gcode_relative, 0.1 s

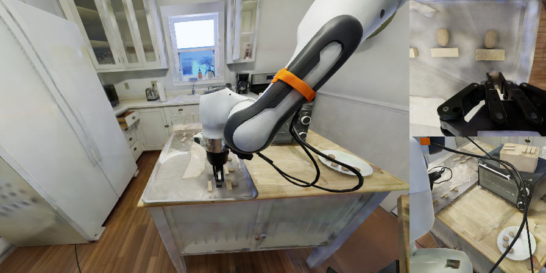R 554 241 34, -2 0 -100, -80 60 2, 15. Camera 298 483 428, 71 -53 -47, -63 -78 -7

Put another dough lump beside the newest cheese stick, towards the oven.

G91 G1 X0.3 Y0.0 Z0.5 A0.0 B0.0 C0.0 S0.0
